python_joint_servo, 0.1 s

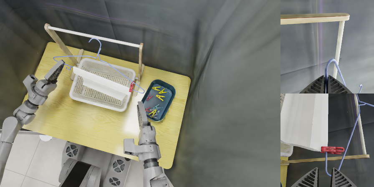R joints -113 -40 44 -143 -23 12 23, 433 -252 389, 85 43 -32, 37 -4 93, 21. L joints 75 9 -10 -104 -90 29 -34, 526 167 364, 85 -41 34, -36 4 93, 3. Camera 299 -293 1247, 21 6 -97, 29 -96 0
right.servo_j([-1.967, -0.689, 0.760, -2.497, -0.401, 0.204, 0.395])
right.gripper.move(0.021)
left.servo_j([1.304, 0.161, -0.172, -1.815, -1.563, 0.503, -0.600])
left.gripper.move(0.003)

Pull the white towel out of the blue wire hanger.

right.servo_j([-1.920, -0.732, 0.720, -2.470, -0.401, 0.181, 0.397])
right.gripper.move(0.022)
left.gripper.move(0.000)
